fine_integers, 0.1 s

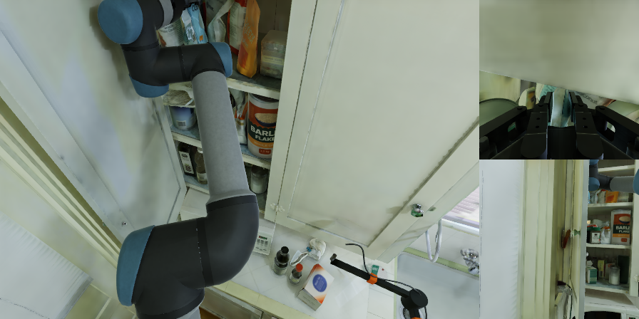R 872 -176 1107, 73 -66 -15, -64 -75 18, 20. Camera 119 20 1332, 61 -27 -75, -41 -91 0
87212,-17611,110724,19443,-5527,15642,2043

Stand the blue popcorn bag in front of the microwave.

84625,-17228,110986,19262,-5742,15524,8
